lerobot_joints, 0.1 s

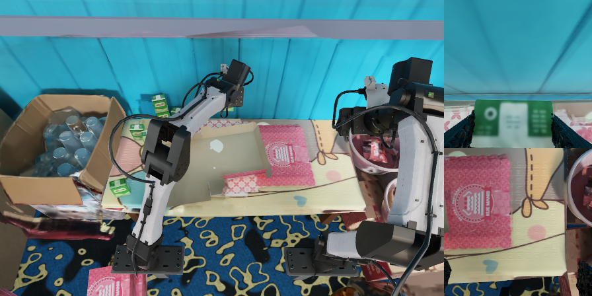R joints -14 77 99 -84 -5 -11, 277 -310 318, 47 -1 -88, -3 -100 0, 94. L joints -30 126 114 -39 -19 -22, 529 24 166, 68 -1 -74, -3 -100 -1, 49. Camera -147 49 854, 55 -1 -83, 1 -100 1
{"right_j1.pos": -14.0, "right_j2.pos": 77.5, "right_j3.pos": 99.3, "right_j4.pos": -83.9, "right_j5.pos": -5.4, "right_j6.pos": -11.4, "right_grip.pos": 100, "left_j1.pos": -29.6, "left_j2.pos": 126.4, "left_j3.pos": 114.2, "left_j4.pos": -38.8, "left_j5.pos": -18.9, "left_j6.pos": -21.6, "left_grip.pos": 52}

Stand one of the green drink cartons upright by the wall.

{"right_j1.pos": -14.0, "right_j2.pos": 77.5, "right_j3.pos": 99.3, "right_j4.pos": -83.9, "right_j5.pos": -5.4, "right_j6.pos": -11.4, "right_grip.pos": 100, "left_j1.pos": -30.0, "left_j2.pos": 128.6, "left_j3.pos": 107.0, "left_j4.pos": -28.8, "left_j5.pos": -21.1, "left_j6.pos": -22.3, "left_grip.pos": 45}
